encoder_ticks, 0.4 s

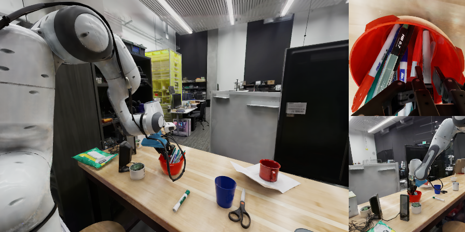R joints -19 10 21 -137 -24 160 15, 559 21 72, 24 -8 -97, -11 99 -11, 21. Camera -33 -427 473, 82 54 -21, 55 -84 -2
1830,2158,2282,490,1776,3865,2215,21

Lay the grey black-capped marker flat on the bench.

1849,2170,2262,493,1770,3889,2220,22
